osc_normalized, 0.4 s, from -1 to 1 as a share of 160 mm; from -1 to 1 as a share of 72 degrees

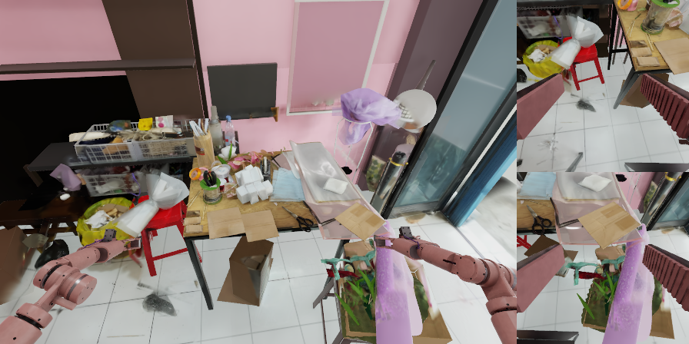R 578 -450 180, 74 2 -67, 3 -100 1, 81. L 575 452 179, 75 1 -66, 2 -100 1, 81. Base. Camera 57 0 899, 78 0 -63, 0 -100 0

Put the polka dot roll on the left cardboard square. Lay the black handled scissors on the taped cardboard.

[0.000, 0.000, 0.000, 0.000, 0.000, 0.000, -1.00, 0.000, 0.000, 0.000, 0.000, 0.000, 0.000, -1.00, 0.130, 0.019, -0.006]
